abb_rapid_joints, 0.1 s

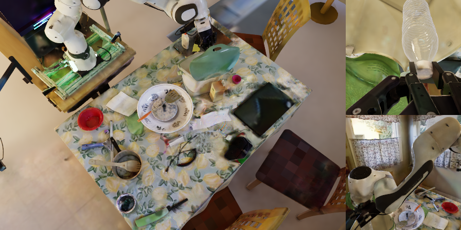R joints 26 30 16 -97 -41 140 67, 611 441 304, 45 -1 -89, -2 100 -2, 27. Camera 1058 -374 1369, -29 33 -90, 75 66 0
MoveAbsJ [25.6,30.1,15.9,-97.0,-41.1,140.2,66.5], vmax, fine, tool0;
g_MoveTo 27.4;

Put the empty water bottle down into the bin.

MoveAbsJ [27.5,33.3,12.8,-98.5,-46.6,146.0,72.7], vmax, fine, tool0;
g_MoveTo 0.0;
